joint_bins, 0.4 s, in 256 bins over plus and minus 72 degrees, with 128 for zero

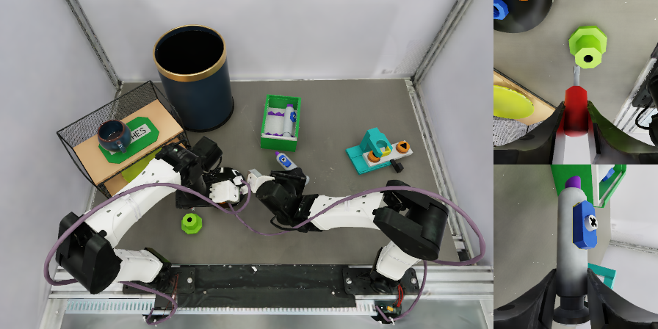R joints 62 95 43 7 54 -39, 288 -82 99, 90 -1 -43, 42 -22 88, 32. L joints -35 76 63 -74 0 53, 184 217 138, 4 -3 -100, -100 -4 -4, 22. Camera -157 31 965, 48 3 -87, 1 -100 -3

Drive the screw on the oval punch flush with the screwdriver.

128 128 128 128 128 128 0 129 136 141 124 131 109 0
